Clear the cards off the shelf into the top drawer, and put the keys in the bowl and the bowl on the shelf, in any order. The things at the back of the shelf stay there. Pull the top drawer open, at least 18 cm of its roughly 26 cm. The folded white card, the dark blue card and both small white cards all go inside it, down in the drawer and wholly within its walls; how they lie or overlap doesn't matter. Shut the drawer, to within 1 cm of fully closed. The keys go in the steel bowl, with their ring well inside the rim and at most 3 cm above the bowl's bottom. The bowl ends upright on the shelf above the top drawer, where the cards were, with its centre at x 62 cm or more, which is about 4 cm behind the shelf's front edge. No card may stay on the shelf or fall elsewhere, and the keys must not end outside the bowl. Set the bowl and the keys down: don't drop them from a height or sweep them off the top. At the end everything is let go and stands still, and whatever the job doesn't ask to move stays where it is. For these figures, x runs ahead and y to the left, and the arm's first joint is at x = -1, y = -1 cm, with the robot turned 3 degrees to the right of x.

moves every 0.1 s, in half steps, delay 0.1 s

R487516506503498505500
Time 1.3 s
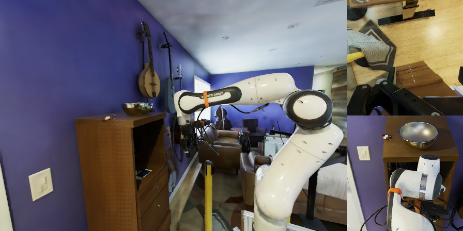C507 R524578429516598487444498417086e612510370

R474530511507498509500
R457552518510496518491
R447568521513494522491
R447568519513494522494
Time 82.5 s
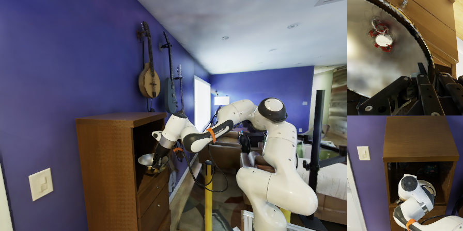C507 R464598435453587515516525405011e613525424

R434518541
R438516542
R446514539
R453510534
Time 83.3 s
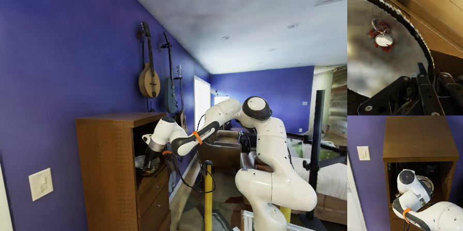C507 R453602439453587517515527405011e598522425

R489518521
R489518521
R491516521
R491510519
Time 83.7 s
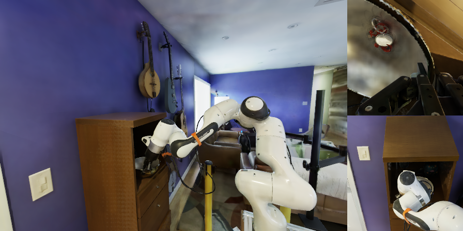C507 R452604440453587516515526405011e597522425

R495508520
R497508520
R497508518
R499508518
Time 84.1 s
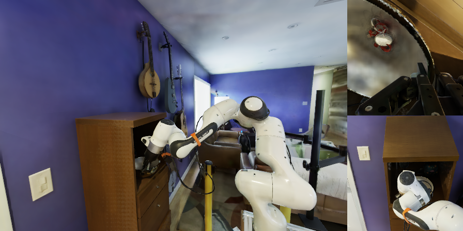C507 R451605440453587517515527405011e596522424

R499508518
R500506516
R502506512
R503504506
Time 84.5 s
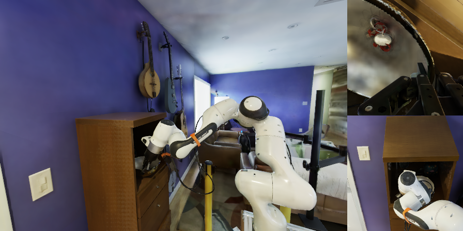C507 R451605442452586518514527405011e595521423

R502504502
R502504500
R502504498
R502504498
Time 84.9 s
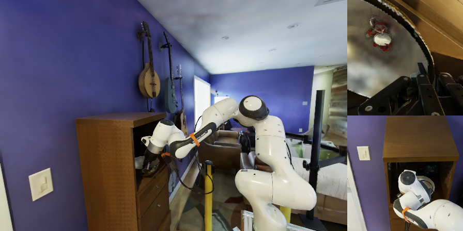C507 R451605442453586518514528405011e594520422

R502502498
R502502498
R502502498
R502502498
R502502498
R502502498
R502502498498500500531
R502502498498500500531
R502502498498500500529
